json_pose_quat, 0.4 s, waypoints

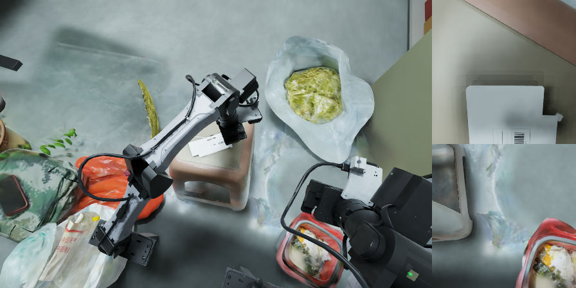R 277 -273 711, 48 0 -88, 1 -100 0, 94. L 438 -6 553, 13 -15 -98, -79 -61 -2, 80. Camera 127 -57 1199, 36 12 -93, 32 -95 0
{"right": {"position": [0.277, -0.273, 0.711], "rotation": [0.000, 0.968, 0.006, 0.250], "gripper": 0.094}, "left": {"position": [0.438, -0.006, 0.553], "rotation": [0.036, 0.892, -0.442, 0.093], "gripper": 0.080}}

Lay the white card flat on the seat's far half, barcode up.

{"left": {"position": [0.439, -0.007, 0.546], "rotation": [0.037, 0.894, -0.438, 0.088], "gripper": 0.079}}
